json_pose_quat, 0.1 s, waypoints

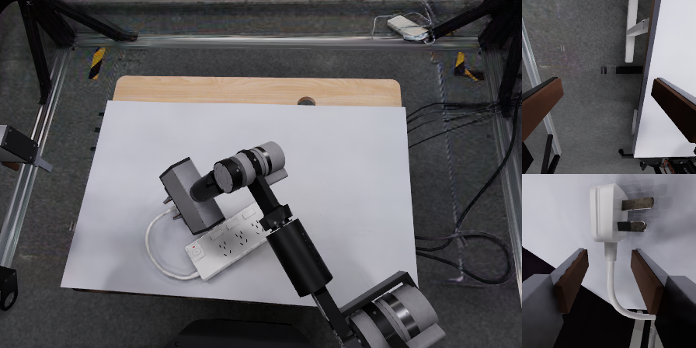R 426 146 52, 1 56 -83, -77 -53 -37, 35. L 494 470 111, 1 -2 -100, -1 -100 2, 74. Camera 219 -126 857, 35 9 -93, 6 -100 -7
{"right": {"position": [0.426, 0.146, 0.052], "rotation": [0.269, -0.865, 0.406, 0.120], "gripper": 0.035}, "left": {"position": [0.494, 0.470, 0.111], "rotation": [0.009, 1.000, -0.005, 0.007], "gripper": 0.074}}

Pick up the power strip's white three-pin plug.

{"right": {"position": [0.426, 0.152, 0.040], "rotation": [0.268, -0.866, 0.405, 0.119], "gripper": 0.036}}
